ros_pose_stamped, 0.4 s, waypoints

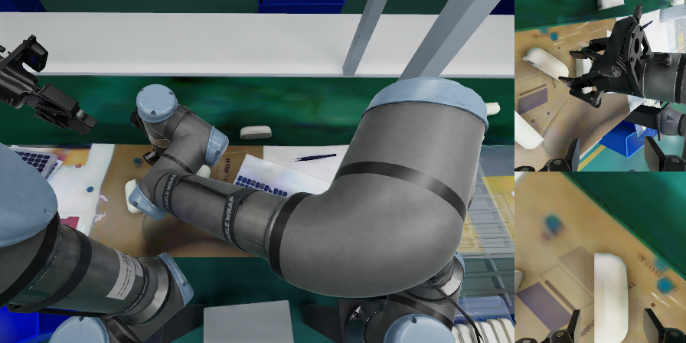R 471 254 80, 14 22 -97, 68 -73 -6, 58. L 431 370 291, -19 -68 -71, -18 -68 71, 62. Camera 88 -10 774, 43 0 -90, 0 -100 0
right_pose: {position: {x: 0.4710, y: 0.2537, z: 0.0804}, orientation: {x: -0.924, y: -0.361, z: -0.106, w: 0.076}}
right_gripper: {position: 0.0584}
left_pose: {position: {x: 0.4312, y: 0.3704, z: 0.2909}, orientation: {x: 0.916, y: -0.120, z: -0.054, w: 0.379}}
left_gripper: {position: 0.0616}

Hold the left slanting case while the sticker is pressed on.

right_pose: {position: {x: 0.4715, y: 0.2550, z: 0.0826}, orientation: {x: -0.923, y: -0.361, z: -0.108, w: 0.077}}
left_pose: {position: {x: 0.4313, y: 0.3703, z: 0.2907}, orientation: {x: 0.916, y: -0.120, z: -0.054, w: 0.379}}
left_gripper: {position: 0.0622}
